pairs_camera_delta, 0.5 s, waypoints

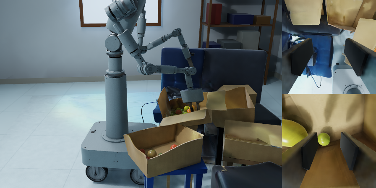R 385 136 2041, 24 96 15, 79 -10 -61, 41. L 415 -230 2397, 40 88 28, -11 34 -93, 59. Base. Head -24 71. Camera 1027, 0 -94 -34

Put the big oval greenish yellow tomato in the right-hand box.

R: position x=-60 y=-48 z=+22 rotation rx=-1.0 ry=-34.0 rz=-10.3 grip=+1 | L: position x=+0 y=+0 z=+0 grip=-2 | base forward=+0 left=+0 turn_left=+0.0 | head pan=+0.1 tilt=-0.1
